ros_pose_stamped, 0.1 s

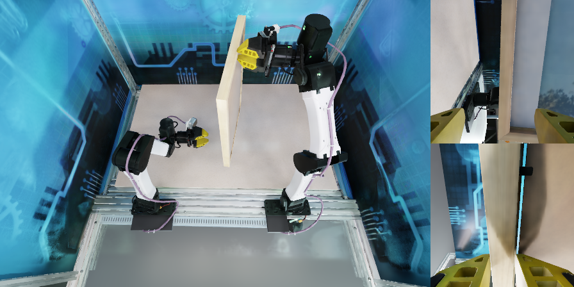R 303 -59 592, 9 100 0, 3 0 -100, 17. L 285 63 163, 0 -100 -5, -2 -5 100, 55. Camera -184 0 955, 49 2 -87, 1 -100 -2
right_pose: {position: {x: 0.3025, y: -0.0594, z: 0.5916}, orientation: {x: -0.706, y: 0.023, z: -0.042, w: 0.707}}
right_gripper: {position: 0.0175}
left_pose: {position: {x: 0.2852, y: 0.0626, z: 0.1628}, orientation: {x: 0.725, y: -0.009, z: 0.007, w: 0.689}}
left_gripper: {position: 0.0549}

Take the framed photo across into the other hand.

right_pose: {position: {x: 0.3124, y: -0.0573, z: 0.5839}, orientation: {x: -0.709, y: 0.035, z: -0.043, w: 0.703}}
right_gripper: {position: 0.0000}
left_pose: {position: {x: 0.2852, y: 0.0626, z: 0.1629}, orientation: {x: 0.725, y: -0.008, z: 0.007, w: 0.688}}
left_gripper: {position: 0.0547}
